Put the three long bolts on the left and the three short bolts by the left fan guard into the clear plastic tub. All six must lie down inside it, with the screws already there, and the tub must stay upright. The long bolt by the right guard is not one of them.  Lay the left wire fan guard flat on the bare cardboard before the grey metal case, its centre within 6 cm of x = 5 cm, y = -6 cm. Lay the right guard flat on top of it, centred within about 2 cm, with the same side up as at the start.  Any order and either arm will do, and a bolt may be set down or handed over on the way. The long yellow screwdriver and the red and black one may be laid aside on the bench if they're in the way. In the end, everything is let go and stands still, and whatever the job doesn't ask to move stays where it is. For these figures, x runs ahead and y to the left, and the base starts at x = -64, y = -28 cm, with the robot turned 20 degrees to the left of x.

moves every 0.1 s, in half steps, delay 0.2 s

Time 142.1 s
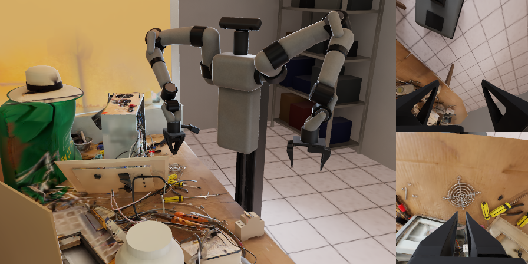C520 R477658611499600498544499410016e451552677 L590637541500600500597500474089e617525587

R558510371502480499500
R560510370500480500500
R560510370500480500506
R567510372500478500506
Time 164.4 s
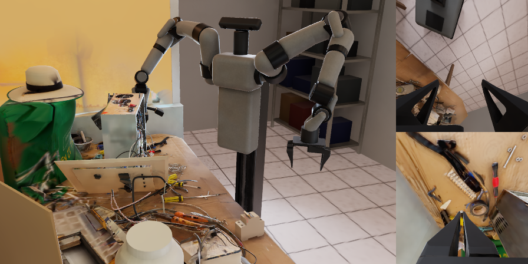C520 R423656685490599497516498401006e473539708 L590637541500600500597500474089e617525587

R364508485488522521496
R363508478487524522496
R365510474487522522496
R370516477488522521496
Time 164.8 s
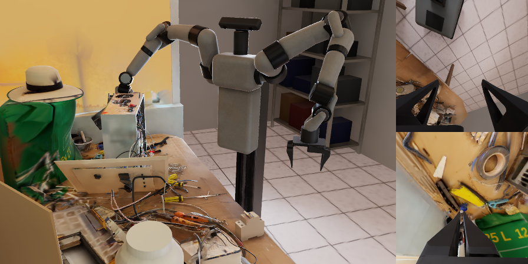C520 R394655684473596492501491400006e462545699 L590637541500600500597500474089e617525587

R373522478487520520496
R407536480491512512496
R437548482495504504496
R475540486
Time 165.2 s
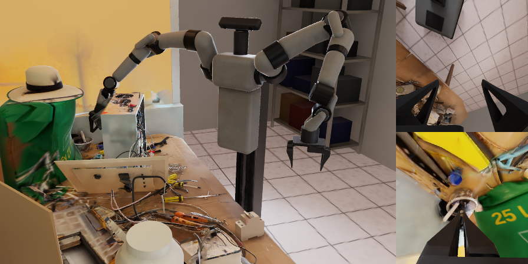C520 R366658681457590489489483402006e451556688 L590637541500600500597500474089e617525587

R497522490
R505506494
hold
hold
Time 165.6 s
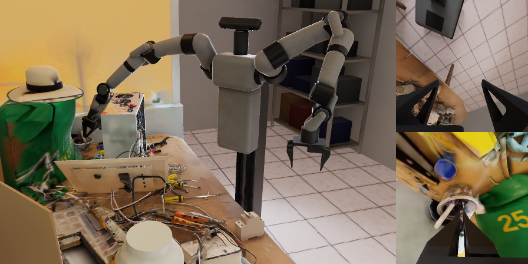C520 R365662680458590489489482402006e448563683 L590637541500600500597500474089e617525587

R489516498
R476532498
R471546494
R480558487
R492542489500500497514
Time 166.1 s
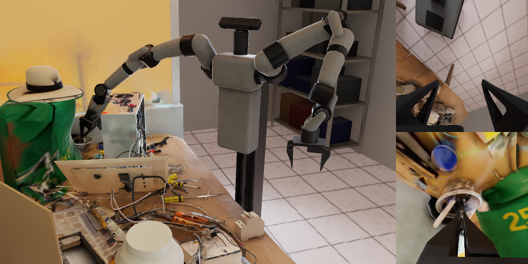C520 R359664681457589489489482402006e446568680 L590637541500600500597500474089e617525587

R505528494500500497512
R506512495500500497510
R500504497
hold
